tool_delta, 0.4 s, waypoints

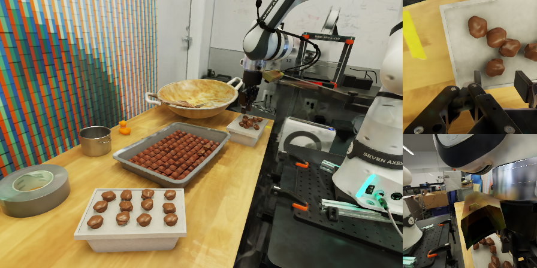R 221 311 922, 0 100 -1, -58 0 -81, 42. Camera 414, 4 43 90, 100 -9 0

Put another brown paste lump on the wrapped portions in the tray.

R494501522501498500499
